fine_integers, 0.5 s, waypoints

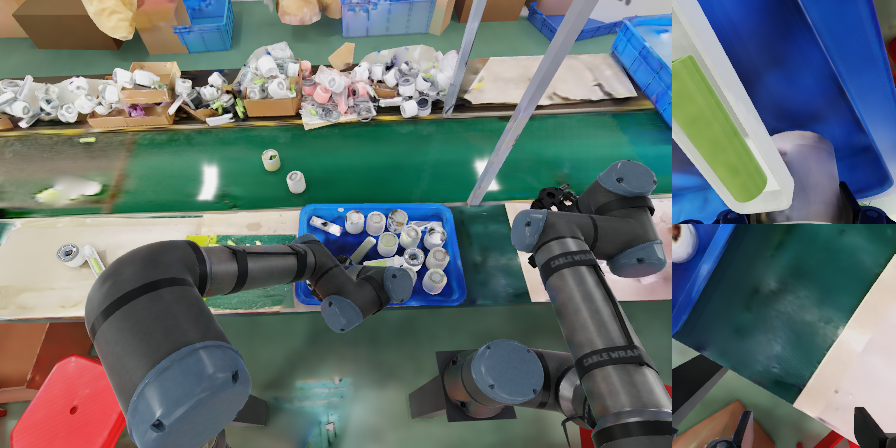R 260 -532 173, 0 0 -100, 51 -86 0, 71. L 286 32 51, 38 59 -71, -84 54 0, 56. Camera -98 -22 975, 51 -1 -86, -5 -100 -2
25956,-53155,17267,-30291,-8225,-23,7081,28551,3244,5133,-11620,21171,4765,5604

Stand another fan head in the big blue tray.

25946,-53159,17270,-30295,-8216,-28,7096,28541,3245,5077,-11821,21172,4870,7096
